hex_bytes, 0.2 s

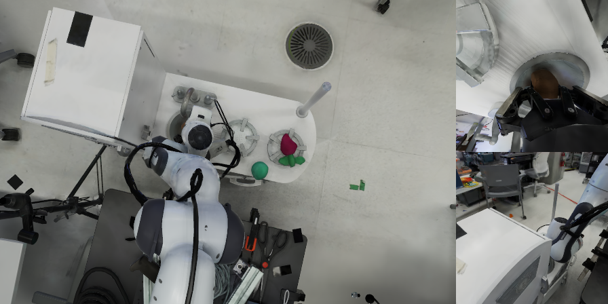R -130 1370 188, -17 97 19, -87 -5 -50, 51. Camera 1351, 0 100 8, 100 0 0

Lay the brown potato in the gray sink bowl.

7FB7FB7FC800800800E02
